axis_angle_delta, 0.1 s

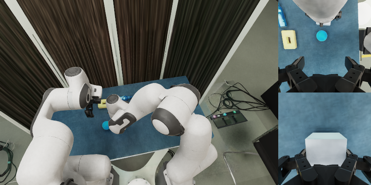R 321 120 62, -3 0 -100, -100 8 3, 67. L 323 246 301, -2 -1 -100, -100 0 2, 85. Camera -140 -4 1143, 56 -3 -83, -6 -100 -1

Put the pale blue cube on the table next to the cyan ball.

right position: 0.6 0.2 -0.4; rotation: -0.16 -0.95 -0.25 2.0; gripper: 2.7
